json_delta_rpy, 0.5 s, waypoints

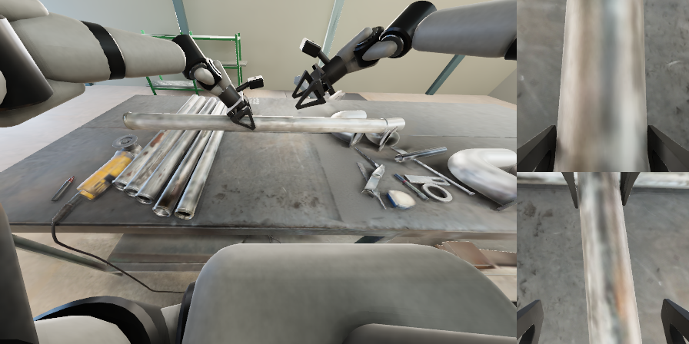R 542 -70 297, 6 71 -70, 100 -3 6, 75. L 548 75 215, 2 -61 -79, -99 -9 4, 57. Base. Camera 64 59 462, 70 -2 -72, 0 -100 2

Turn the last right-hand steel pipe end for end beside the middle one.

{"right": {"position": {"x": -27.1, "y": -53.7, "z": 5.7}, "rotation": {"roll": 0.2, "pitch": 0.3, "yaw": -12.7}}, "left": {"position": {"x": 37.4, "y": 35.7, "z": -9.1}, "rotation": {"roll": -1.1, "pitch": 2.9, "yaw": 22.5}, "grip": 0.17}}
